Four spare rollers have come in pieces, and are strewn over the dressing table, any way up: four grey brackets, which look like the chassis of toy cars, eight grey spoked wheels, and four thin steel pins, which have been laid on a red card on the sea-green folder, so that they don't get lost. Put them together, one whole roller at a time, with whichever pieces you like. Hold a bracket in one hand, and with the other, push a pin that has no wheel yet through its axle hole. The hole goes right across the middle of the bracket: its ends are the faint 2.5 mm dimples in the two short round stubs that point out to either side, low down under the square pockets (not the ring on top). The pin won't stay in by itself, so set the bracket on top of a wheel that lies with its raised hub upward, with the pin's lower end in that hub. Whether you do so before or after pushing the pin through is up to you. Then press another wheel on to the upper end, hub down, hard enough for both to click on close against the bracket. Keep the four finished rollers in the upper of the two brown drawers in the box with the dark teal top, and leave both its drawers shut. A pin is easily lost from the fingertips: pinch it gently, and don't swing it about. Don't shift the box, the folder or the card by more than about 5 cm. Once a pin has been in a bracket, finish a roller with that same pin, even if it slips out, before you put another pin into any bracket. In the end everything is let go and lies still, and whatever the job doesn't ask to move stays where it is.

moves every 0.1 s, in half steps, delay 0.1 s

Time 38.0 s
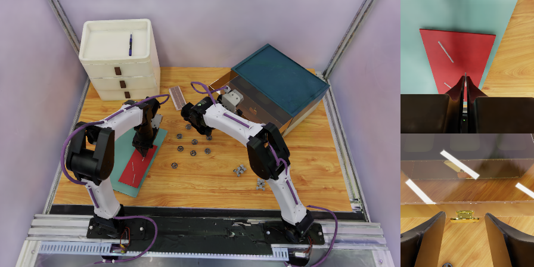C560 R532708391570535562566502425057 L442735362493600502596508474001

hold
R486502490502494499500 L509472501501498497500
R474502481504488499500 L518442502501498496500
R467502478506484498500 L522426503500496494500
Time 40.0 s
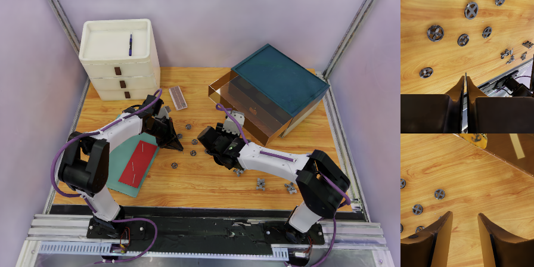C560 R519716367509559580597514478032 L482724364561578514576438519000

R433482464488446544488 L580454529512482454500
R434480463488446546488 L566454526512486460500
R437478465488448546492 L555454525514490466500
R437476465488448546500 L550458521512492468500
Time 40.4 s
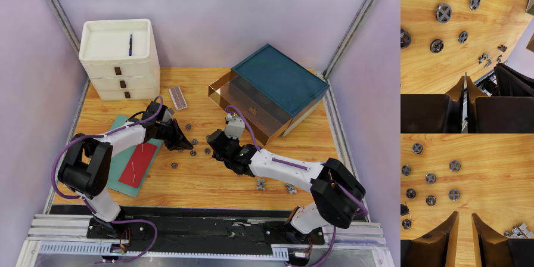C560 R514720360484568572596527496017 L491722366571568521563427526000

R438472467490448546500 L548462505512496475500
R439468470494452544500 L544464493512498479500
R445466475497458541500 L540464488511500483500
R449460488504468535500 L530464496512500485500
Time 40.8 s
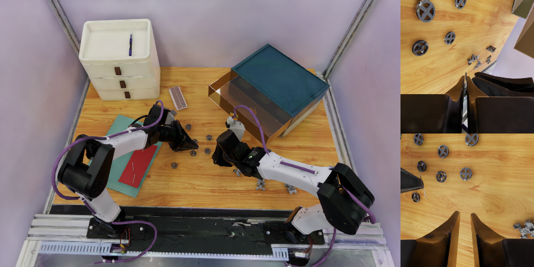C560 R510722353463572559591539509017 L495721363575562523556422528001

R453456493507472532500 L524468502513500487500
R459454497509474531500 L522476501511498490500
R463458496508476529500 L522478497510500492500
R465460495508476529500 L523478494510500492500
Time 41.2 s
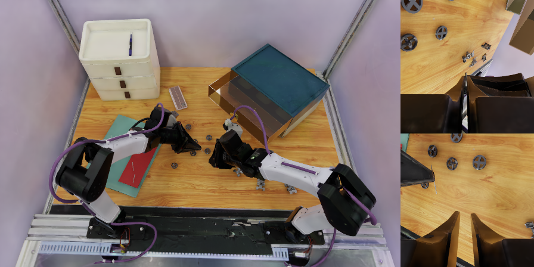C560 R508723350454572552588546515017 L497720362577560524554420528000

R465458495508476529500 L523476498512500492500
R466456499510478528500 L519478500512498492500
R470454504511482526500 L516480505511498494500
R471452508514486523500 L513480508511500494500
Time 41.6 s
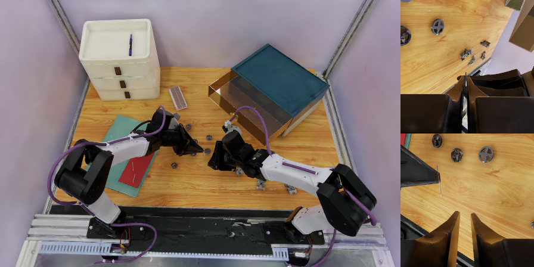C560 R507724348447571547584550518017 L499719360577559524553420528000

R472452512515488520500 L510478511511500496500
R475454515515490520500 L510480511511500496500
R477454514515490520500 L510480511511500496500
R477454514515492520500 L510480511511502494500
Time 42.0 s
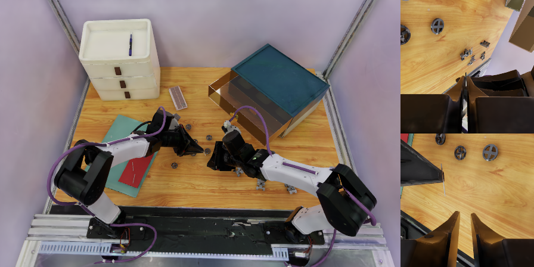C560 R506723348445570546583552520017 L499719360577559525553420528000

R480458515514494516500 L510480509511502494500
R483466512513496513500 L509484507509502495500
R489480510507496508500 L506486506508502497500
R494490506 L505492502
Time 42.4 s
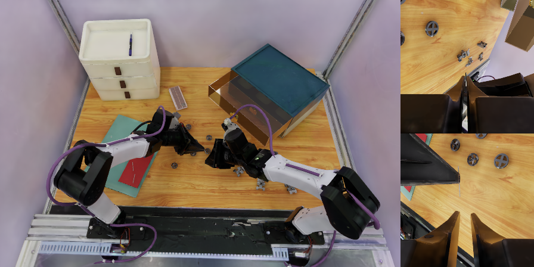C560 R504718349439564548579556525017 L500717361578556527551418525000

R497496503 L501496502
L501498502
hold
hold
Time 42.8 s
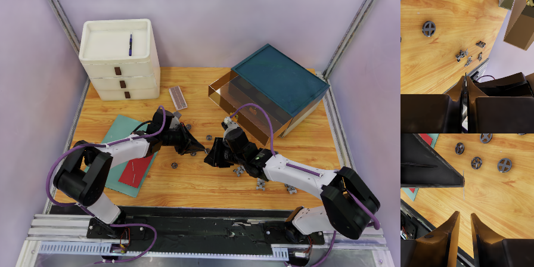C560 R503717349438562548578557526017 L500717361578556527551417524001

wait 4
L506498492499500498500
L509500482497502499500
L508502480
L507504478
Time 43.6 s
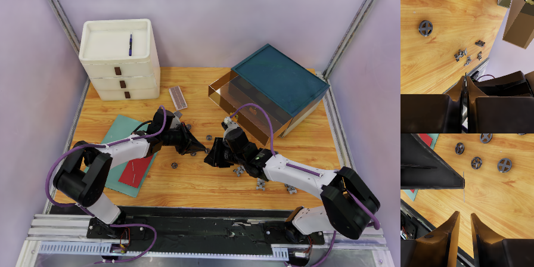C560 R503717349438562548578557526017 L502715360579555526551417522001

L503510478494498500500
L502512476492498501500
L502516474492498501500
L499518473490496501500
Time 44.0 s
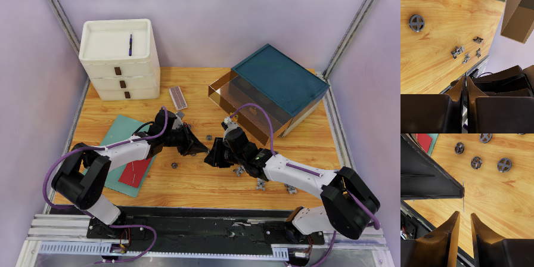C560 R503718349438563548578557526017 L503714358580554526550416520001

L497520473490496501500
L497520478490496501500
L495518485490496501500
L494520489490496501500
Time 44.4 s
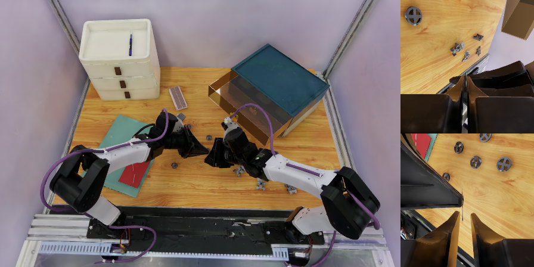C560 R504718349439563547578557526017 L504714356580554526550416520001

L492520490490496501500
L492520490490496501500
L492520490490496501500
L494518489492496503500
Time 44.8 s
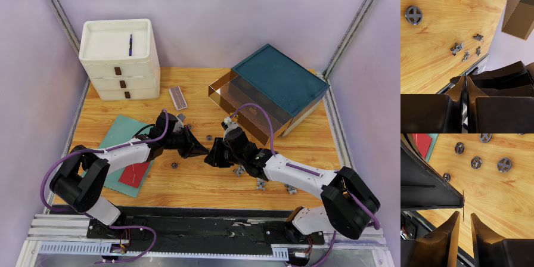C560 R503717349438563548578557526017 L504715355580555525550416522001

L496512495494498502500
L499506498
hold
R500500500500500500494
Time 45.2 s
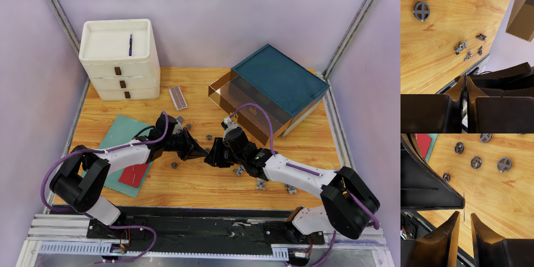C560 R503718349439563548578557526016 L503716355579556525551417524001

R500500500500500500494
R500500500500500500491
R500500500500500500493
R500500500500500500494
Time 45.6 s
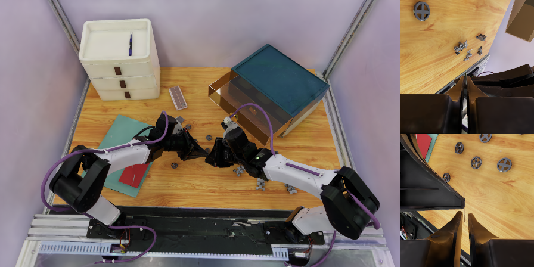C560 R503718349439563548578557526003 L503716355579556525550417524001

hold
hold
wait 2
L500502500500500500514
L500502500500500500512
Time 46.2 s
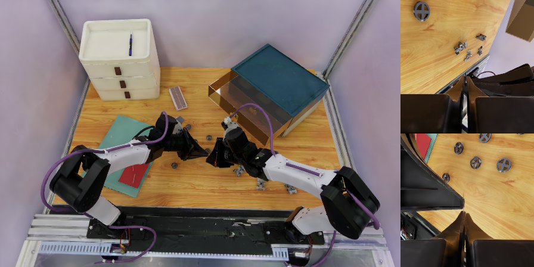C560 R503718349439563548578557526000 L503716355579556525550417524002

L500500500500500500510
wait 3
L489498510
L479494520
L474492524
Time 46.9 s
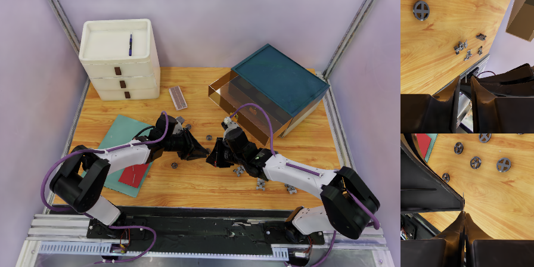C560 R503718349439563548578557526000 L503716355579556525550417524013

L471490521496508499507
L475486515492516496507
L484488508492520496505
R500500500510488503500 L488494496484532495500
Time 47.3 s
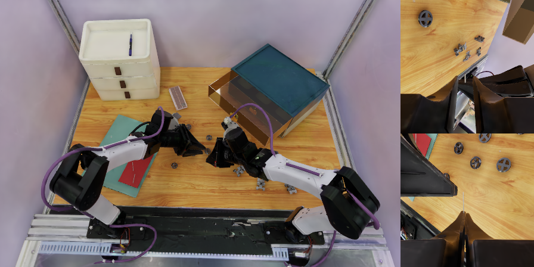C560 R503718349439563548578557526000 L500714359580555523550417525019

R498498501518474509500 L491498486478542493500
R497500499525462512500 L490496482473548490500
R500506494529454511500 L488496477470550487500
R500514483531450510500 L484494467470550487500
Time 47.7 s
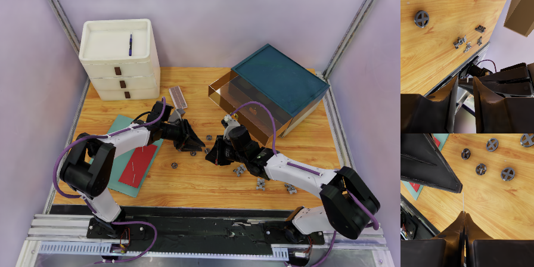C560 R503716352431556546572558538000 L500714360584554504552418523019

R495510480534446512500 L486490465470548487500
R495508480534444514500 L483488463470544487500
R495506480536444513500 L482486466470540487500
R495504479536442513500 L482484466470536487500
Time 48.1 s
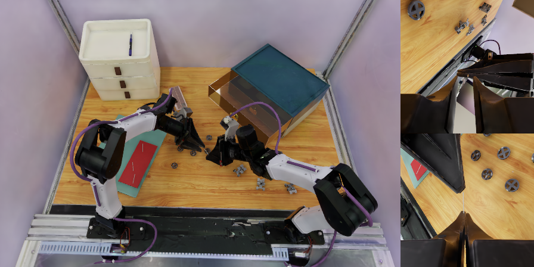C560 R503716352419546538559555559000 L500715359584551481554418520019

R497504473536442513500 L480484467472534486500
R497506473537442515500 L481480469472530486500
R498506471535442515500 L481478470472528486500
R500508470527454512500 L481476475475518490500
